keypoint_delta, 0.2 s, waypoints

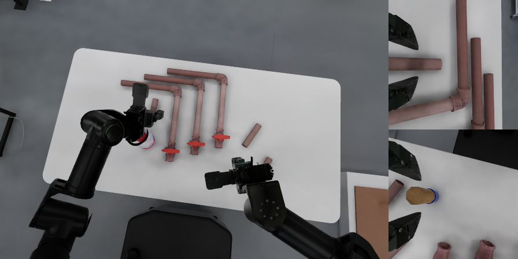R 157 882 12, 0 100 0, -15 0 99, 62. L -174 936 278, 8 89 46, 99 0 -16, 53. Camera 964, 0 98 21, 100 0 0

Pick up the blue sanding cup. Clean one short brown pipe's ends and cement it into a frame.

R502509501500500502501500493 L501506500495500500504500499
